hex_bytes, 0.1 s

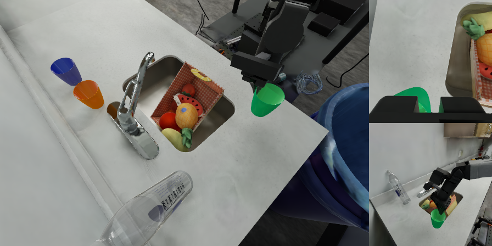R 211 394 304, -9 93 -37, -78 16 61, 3. Camera 515, 0 89 45, 100 0 0

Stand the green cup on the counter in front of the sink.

7DB8537DD7DF7FD846FFF
